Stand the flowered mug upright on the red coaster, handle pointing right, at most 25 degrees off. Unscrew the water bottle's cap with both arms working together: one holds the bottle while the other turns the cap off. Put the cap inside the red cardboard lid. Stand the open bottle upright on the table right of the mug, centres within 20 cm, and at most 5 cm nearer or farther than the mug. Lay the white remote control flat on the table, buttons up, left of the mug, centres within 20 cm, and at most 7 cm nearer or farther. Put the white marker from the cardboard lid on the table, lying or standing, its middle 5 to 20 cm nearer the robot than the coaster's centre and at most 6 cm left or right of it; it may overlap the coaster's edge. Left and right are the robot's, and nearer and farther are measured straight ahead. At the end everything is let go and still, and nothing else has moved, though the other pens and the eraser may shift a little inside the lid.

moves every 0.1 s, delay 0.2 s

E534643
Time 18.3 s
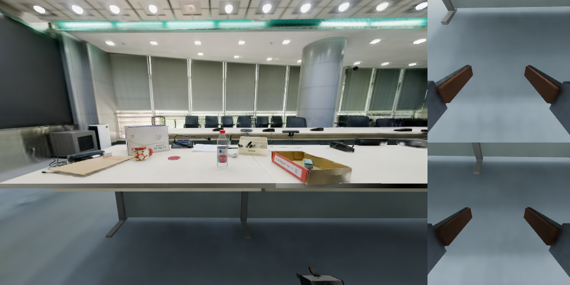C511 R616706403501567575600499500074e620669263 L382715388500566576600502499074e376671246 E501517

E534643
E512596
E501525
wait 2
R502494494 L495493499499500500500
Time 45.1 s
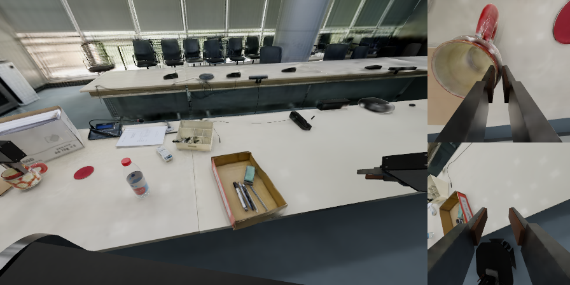C540 R629606333477578558587543478030e691509228 L280632358500600500600500495009e299532281 E507540

L500498501
L500499500
hold
L505499503500504500492e500500501
L521498509500514500492e502499504
L541498515500527500492e505496508
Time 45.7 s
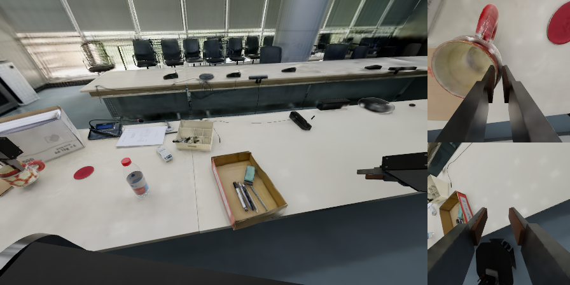C540 R629606333477578558587543478030e691509228 L283631359500600500599500489009e300530282 E507540

L557499517500537500492e507496512
L567501515500541501492e508497514
L569502510500542501492e508498515
L565504504499539500492e508499515
L552505500499531500492e506501513
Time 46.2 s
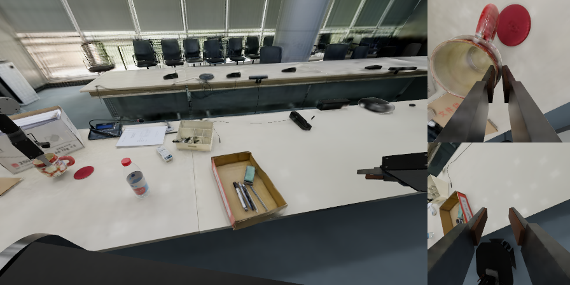C540 R629606333477578558587543478030e691509228 L317630367500600501566501425009e303530287 E507540

L531504498499519500492e504501508
L511501499500506500492e502500503
hold
hold
hold
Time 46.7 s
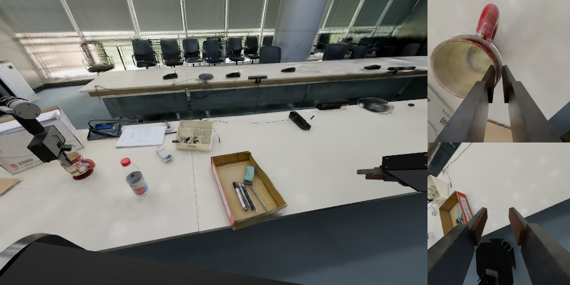C540 R629606333477578558587543478030e691509228 L328632367500600500546500411009e305530291 E507540

hold
L500504500
L500509500
L500511499
L500510499
L500508500
L500507500
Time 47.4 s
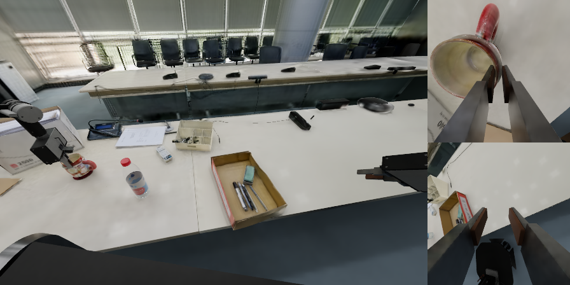C540 R629606333477578558587543478030e691509228 L328636367500600501546501411009e304531291 E507540

L500504500499500500524
L500501500499500500524
L500500500500500500509
hold
hold
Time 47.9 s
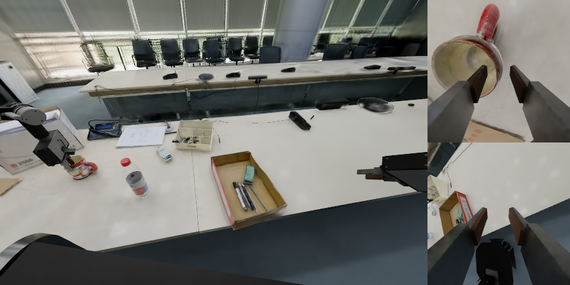C540 R629606333477578558587543478030e691509228 L328638367500600500546500411032e305531292 E507540

hold
L500493500
L500486500
L503477502501500500505
L505470503501500500505
L512471506500500500518
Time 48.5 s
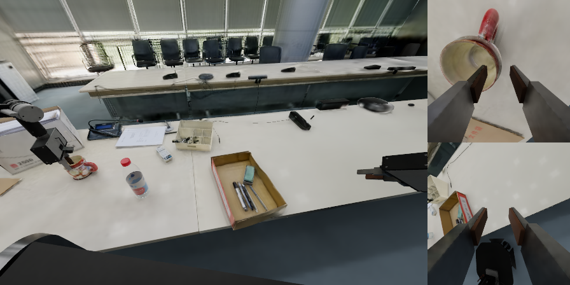C540 R629606333477578558587543478030e691509228 L329630367500600500547500412036e306528292 E507540

L519475509500501500517
L515482507500501500513
L510487505500500500509
L505494502
hold
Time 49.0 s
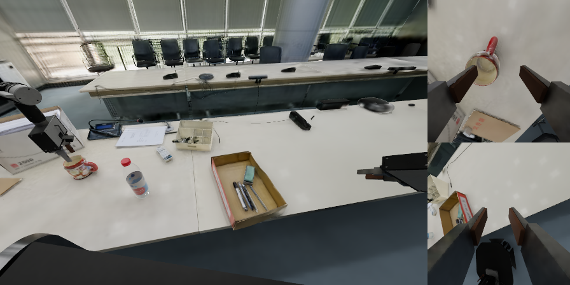C540 R629606333477578558587543478030e691509228 L336620370500600500546500411062e310521294 E507540

hold
hold
L500499503500501501500e502498502
L499495511501505503500e508494509
L500491522501510505500e516491517
L506490532501515506500e525489528
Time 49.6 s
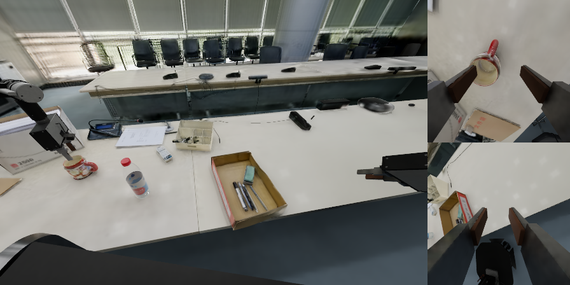C540 R629606333477578558587543478030e691509228 L336618374497600501541502409062e316519299 E507540

L515491540501520507500e533490536
L528494546500524508500e540495543
L544500550499528507500e547502549
L561510549498530505500e552510551
L577521544497532502500e555519551
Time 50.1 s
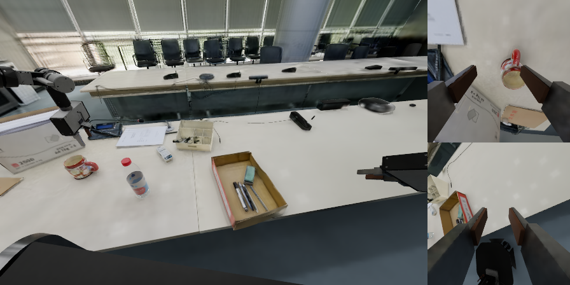C540 R629606332477578558587543478030e691509228 L352615399486599506495506400062e335519318 E507540

L588530535495533500500e556527548
L594537524495531498500e556534543
L594541513494529495500e551537535
L587540504494526495500e546538528
L574536497495521495500e538534520
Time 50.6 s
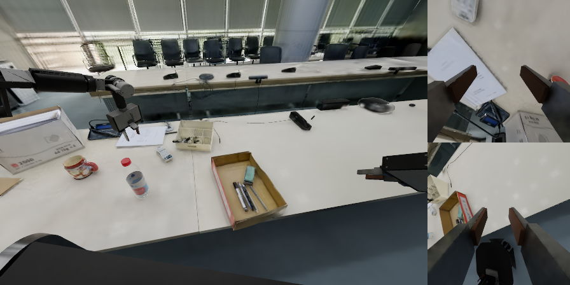C540 R629606332477578558587543478030e691509228 L397630413493600505443500418062e360530339 E507540

L556528493496515495500e528525513
L532516494498508497500e515514507
L511506498499503499500e505505502
L502501500
hold
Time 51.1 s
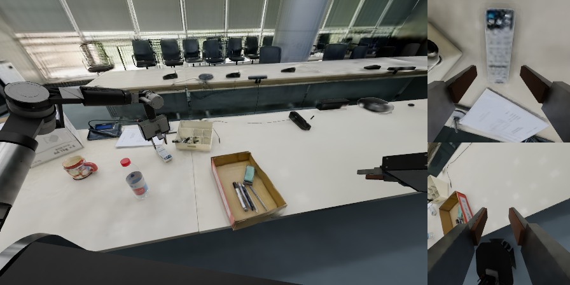C540 R629606332477578558587543478030e691509229 L422642412500600500425500433062e374543347 E507540

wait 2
R500500501e499499503
R499502504498499496500e493492512
R497505508496498491500e484482527
R492507513496497487500e475475540
R486509517496496484500e465473552
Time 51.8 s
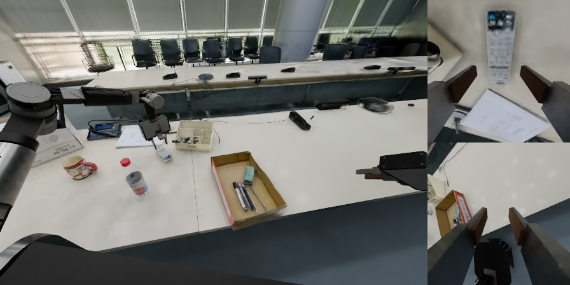C540 R629607334481581555590536477030e686505237 L422642412500600500425500433062e375543347 E507540

R477511521497494483500e456474561
R465515524498492483500e446480569
R451519526499490484500e438489575
R436523524500488486500e430499576
R421529519501487488500e424510574
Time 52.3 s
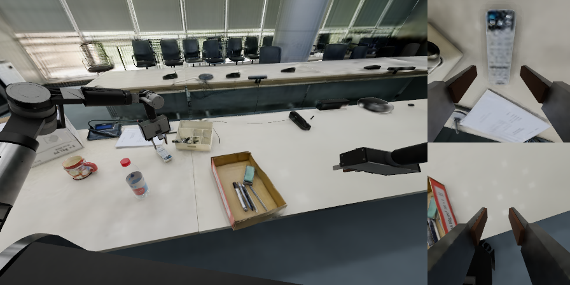C540 R613614347502586551599505488030e661496268 L422642411500600500425500433062e374543347 E507540

R409534510502487492500e421521569
R400536499502486496500e421529559
R397536488502486500500e424534548
R401534478501488503500e429536536
R410529471500489504500e437534526
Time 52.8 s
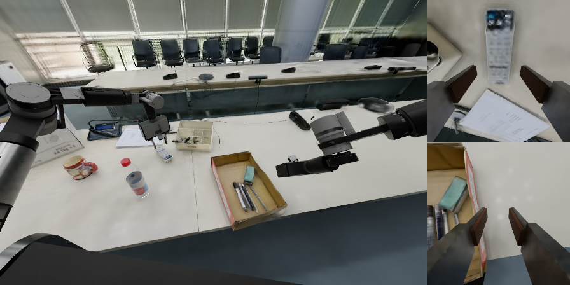C540 R564631351500583556599493512030e622505301 L422642411500600500425500433062e374543347 E507540

R425523470500491505500e449530517
R444516474500494504500e463523510
R468509484500497503500e478514505
R488504493e493505502
R498501498
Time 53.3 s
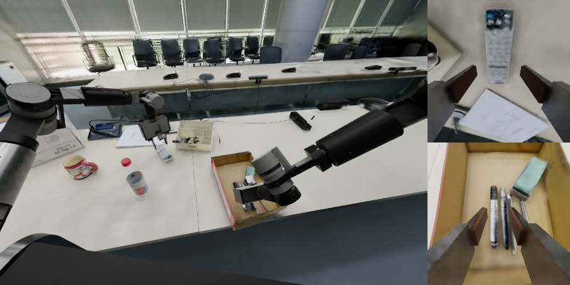C540 R529642338486582556597500525030e597519312 L422642411500600500425500433062e374543347 E507540

hold
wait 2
R499504502 L497504502
R498508505 L495508504500501500500
R498510506e509521511 L496511504
R498510506500499500500e513525513 L497512503
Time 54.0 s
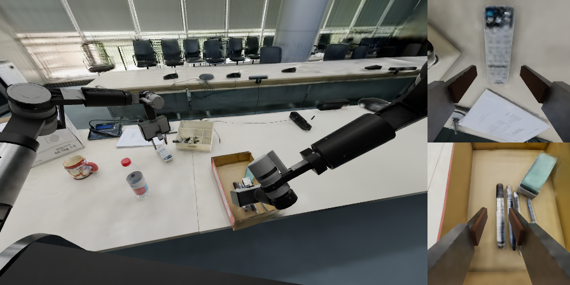C540 R528643339485582556597500525030e596522314 L421644412500600500425500434062e375544347 E507540

R497511505 L499513501
R498511505 L500513500
R499511504e507521508 L499513499
R499511502e510525510 L500513499
R499512500 L500513500
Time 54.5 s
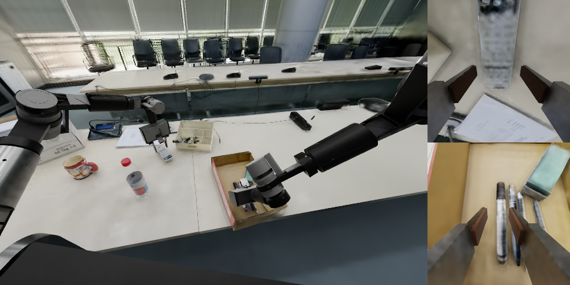C540 R527649342485582556597500526030e598532318 L420651413500600500425500434062e375548348 E507540

R500512500 L500512500
R500509500 L500510500
R500507500e509519506 L499508500
R500504500500499500470e510517505 L500504499500501500460
R499502498499499500470 L500501500500501500460
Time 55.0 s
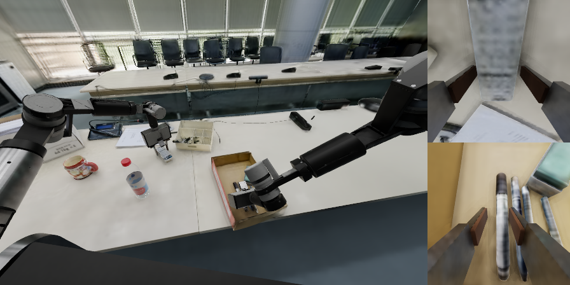C540 R527655342485582556597500526023e600540321 L420657413500600500425500434055e376551348 E507540

R500500500500500500485 L500500500500500500460
R500500500500500500485 L500500500500500500460
R500500500500500500485 L500500500500500500460
R500490500 L500493500
R500482500 L500486500
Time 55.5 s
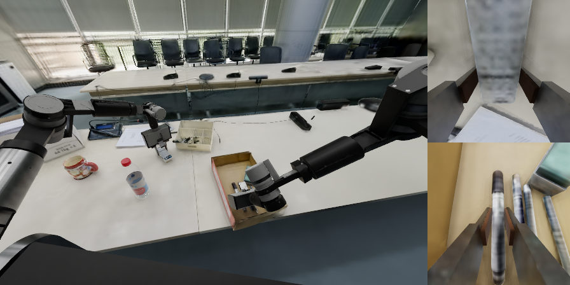C540 R526654342485582555596500526017e603540321 L420657413500600500424500435048e375550348 E507540

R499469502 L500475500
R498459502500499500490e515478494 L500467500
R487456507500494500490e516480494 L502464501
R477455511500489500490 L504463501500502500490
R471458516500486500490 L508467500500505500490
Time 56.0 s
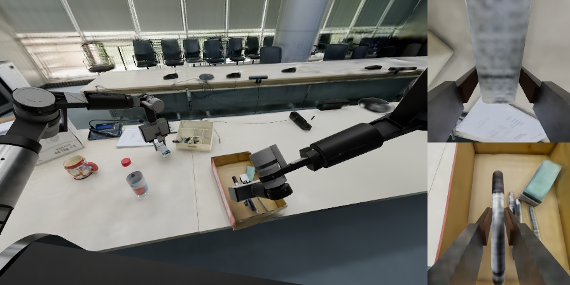C540 R524638343482582554595500531017e607533319 L420643413500600500424500435048e375545347 E507540

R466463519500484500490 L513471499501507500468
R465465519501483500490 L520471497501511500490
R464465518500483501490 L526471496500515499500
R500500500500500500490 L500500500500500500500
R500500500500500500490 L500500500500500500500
